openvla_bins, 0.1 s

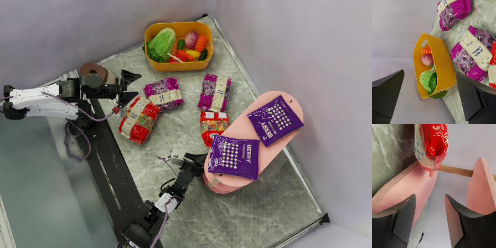R 92 140 1292, 47 -71 53, 16 -53 -84, 46. L -196 -152 1215, 94 -3 33, -22 69 69, 84. Camera 1372, 0 -29 -96

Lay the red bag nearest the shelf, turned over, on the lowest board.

128 128 128 128 128 128 136 128 128 128 128 128 128 255
